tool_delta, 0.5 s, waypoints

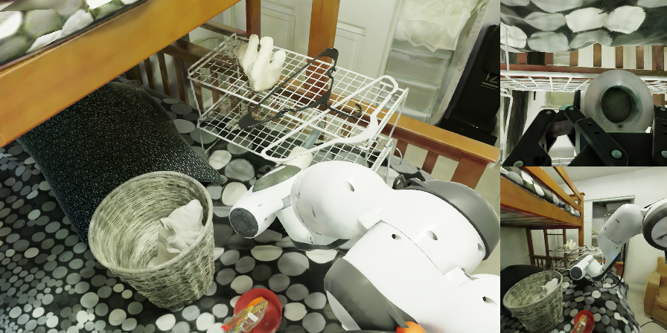R 114 814 813, 37 41 83, -91 1 41, 66. Camera 1000, 0 70 71, 100 0 0

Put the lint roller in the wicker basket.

R527508319477527505460
